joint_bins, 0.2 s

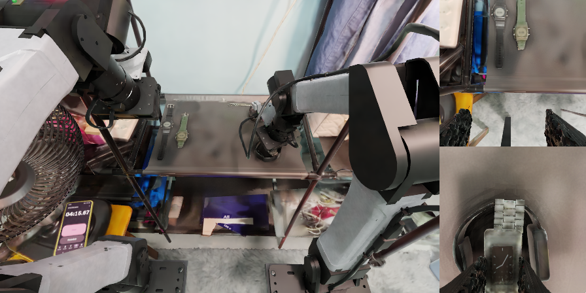R joints 11 99 59 -33 -1 -17, 352 -124 45, 29 6 -96, 45 -89 8, 25. L joints -5 65 75 -70 -2 -5, 257 176 254, 49 0 -87, 0 -100 1, 57. Camera -88 7 573, 63 2 -77, 3 -100 -1

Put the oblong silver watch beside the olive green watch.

131 123 143 108 130 133 57 128 128 128 128 128 128 158
